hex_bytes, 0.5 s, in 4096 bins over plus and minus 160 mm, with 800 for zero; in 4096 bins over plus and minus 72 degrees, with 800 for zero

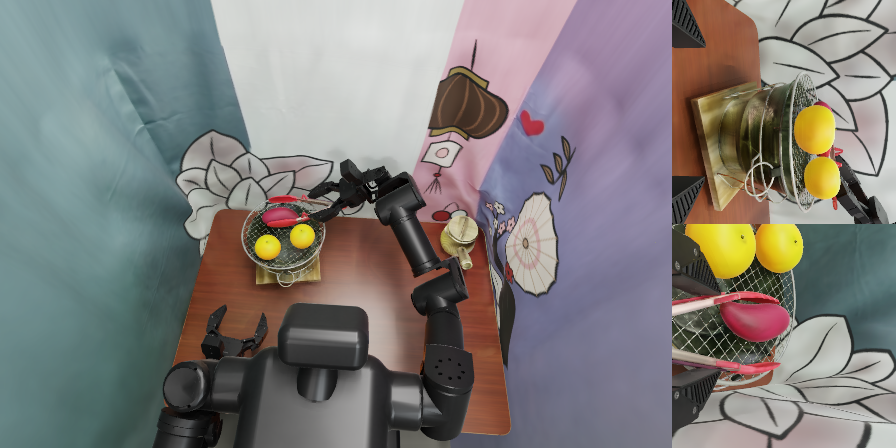R -59 1045 679, -84 54 -5, -4 2 100, 70. L -241 1133 390, 19 27 94, 98 1 -20, 108. Camera 1261, 2 86 51, 100 -2 0

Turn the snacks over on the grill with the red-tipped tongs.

9B873D5497E485F8155D6800800800800800800000
